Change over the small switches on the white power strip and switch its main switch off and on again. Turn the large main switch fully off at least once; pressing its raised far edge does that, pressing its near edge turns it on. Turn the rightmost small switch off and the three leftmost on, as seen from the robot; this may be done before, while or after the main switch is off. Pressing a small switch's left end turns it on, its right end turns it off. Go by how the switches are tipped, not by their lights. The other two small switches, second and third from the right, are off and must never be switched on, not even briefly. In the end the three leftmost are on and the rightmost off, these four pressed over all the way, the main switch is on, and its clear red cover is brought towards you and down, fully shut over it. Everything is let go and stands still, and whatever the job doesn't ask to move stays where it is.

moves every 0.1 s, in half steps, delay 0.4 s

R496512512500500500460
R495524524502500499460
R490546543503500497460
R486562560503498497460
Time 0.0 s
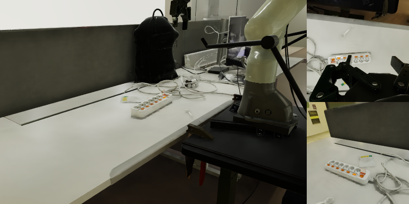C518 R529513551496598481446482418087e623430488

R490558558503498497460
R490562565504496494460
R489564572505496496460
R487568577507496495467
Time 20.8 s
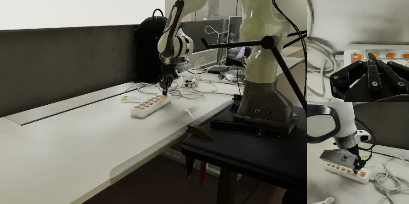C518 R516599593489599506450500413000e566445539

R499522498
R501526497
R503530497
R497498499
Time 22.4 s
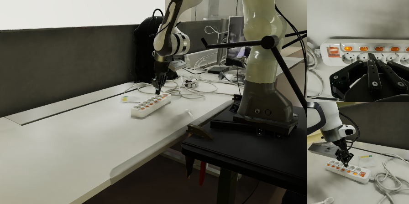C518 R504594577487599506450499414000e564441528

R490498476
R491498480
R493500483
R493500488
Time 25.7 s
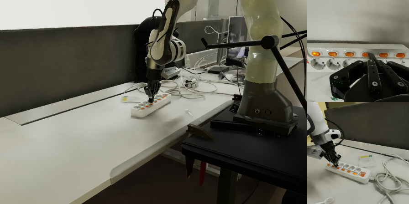C518 R497600563488599507450500414000e557444523

R507520501
R507522501
R508528499
R505498502
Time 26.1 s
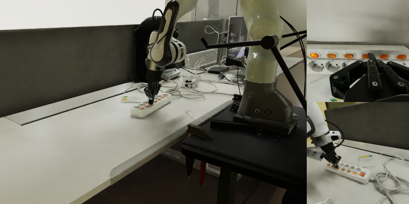C518 R497601562488599507450500414000e556445524

R500468504
R486464478
R473462451
R478468447
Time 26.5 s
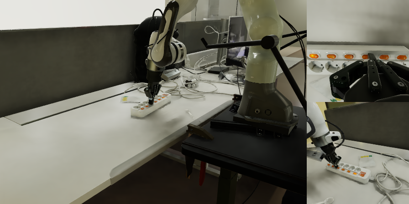C518 R497601563488599507449500414000e556445524

R484484450
R493500464
R505504481
R510504492
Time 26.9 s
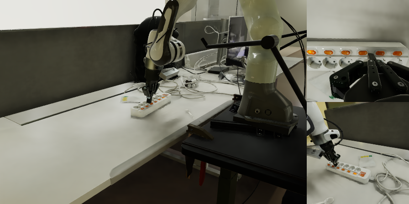C518 R494599560487599508449500414000e556444522

R512504497
R511502500
R509502501
R509502501
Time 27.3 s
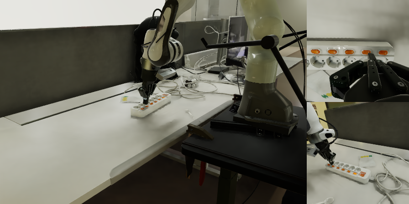C518 R491599554486599507450500414000e555444518

R509506501
R508508499
R506512498
R505514496
R503514497
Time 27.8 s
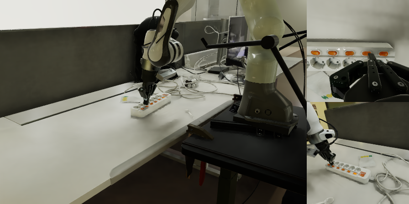C518 R491599554487599507449500414000e555444518

R503514497
R505518496
R505522496
R505524496
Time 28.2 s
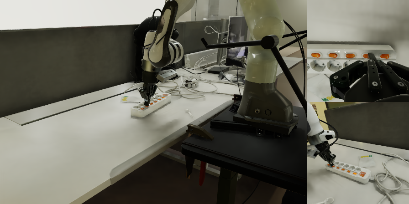C518 R492600554488599507449500414000e554445519

R505526496
R499496498
R494466502
R479464476
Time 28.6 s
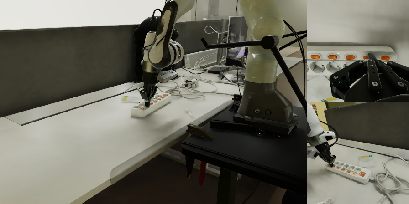C518 R493601554488599507449500414000e554445518

R466460449
R470468445
R478486448
R487502464
R497504482
R502506495
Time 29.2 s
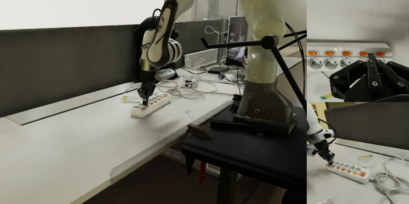C518 R489599551488599508449500414000e554444516

R503504501
R503504501
hold
R501504502
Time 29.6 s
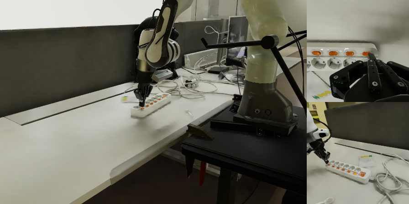C518 R486598545487599507449500414000e553444513

R499506503
R498510501
R498512501
R498514501
R498516501
R497516499
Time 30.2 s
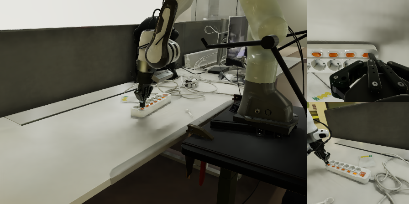C518 R487599545488599507449500414000e553444513

R499518498
R502522499
R502524499
R504526498
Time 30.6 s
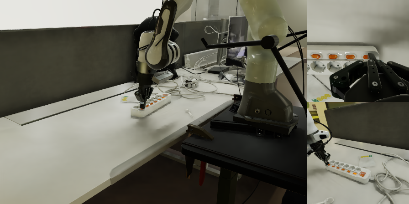C518 R487601545489599507449500414000e552445513

R498496501
R494466502
R491438504502500504500
R490412502503500507500
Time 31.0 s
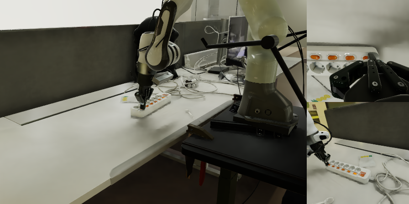C518 R487601545489599507449500414000e552446513

R496422495502498506500
R506444489
R517468489
R520484490
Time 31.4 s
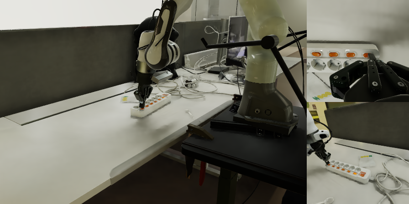C518 R486599546487599508449501414000e553445512

R518488492
R515488494
R513488495
R508488494
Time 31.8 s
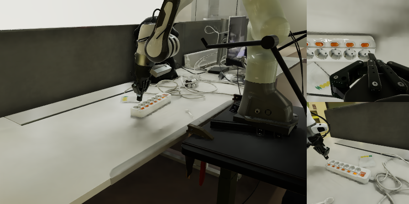C518 R484592546484598509449500414000e557441510

R506492498
R502496499
hold
hold
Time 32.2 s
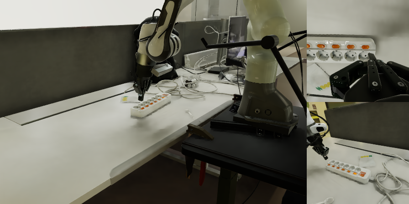C518 R486591545485599509450500413000e559440510

R498504501
R498504501
R498504501
R498504501
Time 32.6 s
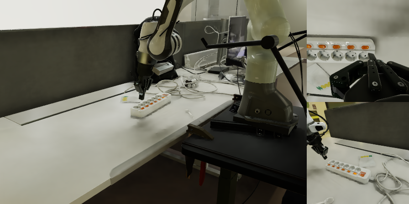C518 R486590545485599509450500413000e560439510

R498504501
R498504501
R498504501
R498504501
R498504501
R498504501
R496504502
R496502502
R496502502
R494500502
R494500502
R497484503501500502540
R502470504500500500540
R517444510500502500540
R536420513498502501540
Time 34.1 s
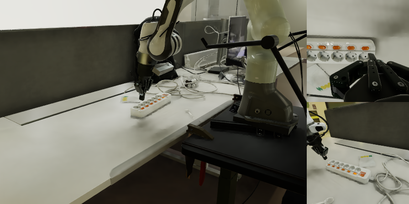C518 R486590545486599509450500413000e560439510

R553404517498502501540
R570398516496502502540
R573408508496502502540
R567420500496500500536
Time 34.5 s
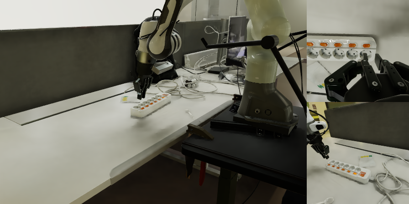C518 R486588547485598510450501413027e562438510

R550446490496500500526
R536466487496500500516
R525482487496500502507
R521490489
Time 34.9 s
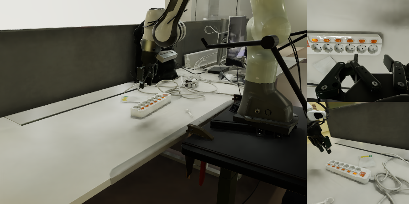C518 R492576552485598511449502414065e573432509

R518494490
R516492491
R513490495
R509490496
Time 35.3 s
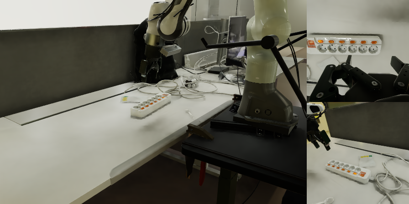C518 R495571552485598510449501414087e581430509

R506494500
R504498500
hold
hold
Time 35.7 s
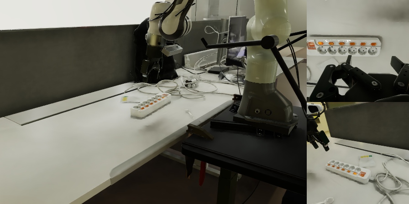C518 R496571551485598509449500414087e582429509

hold
hold
hold
R496502502
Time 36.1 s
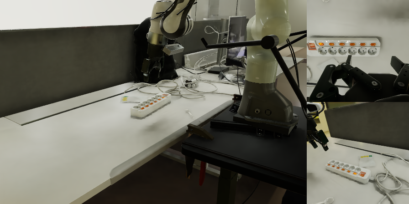C518 R497570550485598508449499414087e584429509

R496502502
R496502502
R496502502
R496502502
R496502502
R496502502
R496502502
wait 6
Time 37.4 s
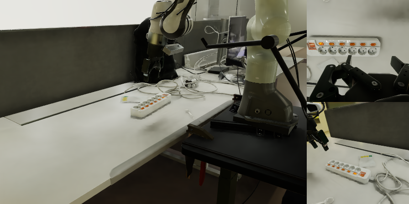C518 R497570550485598509449500414087e583429509

hold
hold
hold
hold
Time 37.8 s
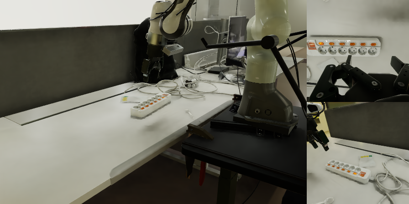C518 R497570551485598509449500414087e583429509

hold
hold
hold
hold
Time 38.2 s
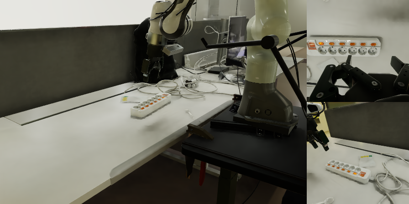C518 R497570551485598509449500414087e583429509

hold
hold
hold
hold
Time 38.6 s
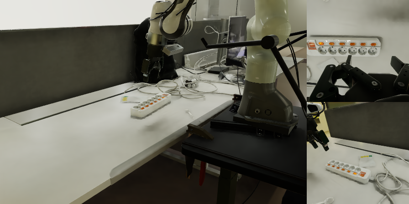C518 R497570551485598509449500414087e583429509

done
